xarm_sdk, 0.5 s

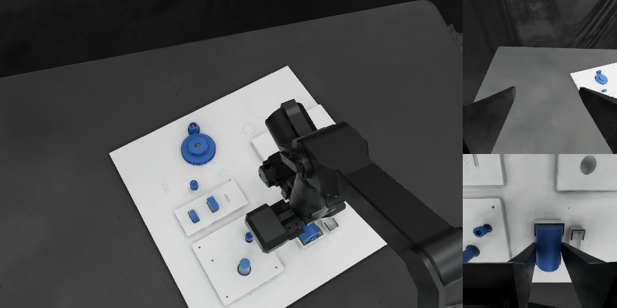R 353 -197 40, 0 0 -100, 26 -97 0, 31. L 354 252 291, 78 -1 -63, -1 -100 0, 86. Camera 156 -34 759, 43 -11 -90, -26 -97 -1
right.set_servo_cartesian([352.8, -197.4, 39.6, -179.9, 0.0, 15.1])
right.set_gripper_position(303)
left.set_servo_cartesian([354.0, 252.1, 291.2, 179.7, -50.9, -0.1])
left.set_gripper_position(850)

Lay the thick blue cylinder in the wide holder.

right.set_servo_cartesian([351.9, -197.6, 34.7, -180.0, 0.0, 15.1])
right.set_gripper_position(274)
left.set_servo_cartesian([353.9, 251.9, 291.3, 179.5, -50.9, 0.0])
